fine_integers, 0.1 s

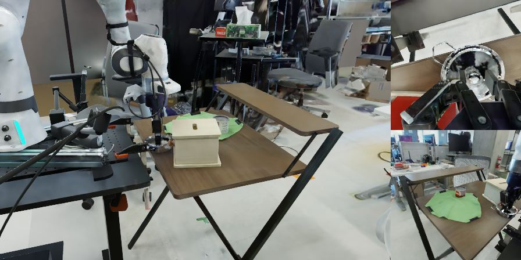R 425 -17 45, 0 0 -100, 21 98 0, 36. Camera 213 -1038 486, 30 88 -37, 95 -32 0
42473,-1657,4505,3383,31199,-18,3588

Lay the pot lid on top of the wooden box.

42602,-1918,4384,3193,31228,47,3623
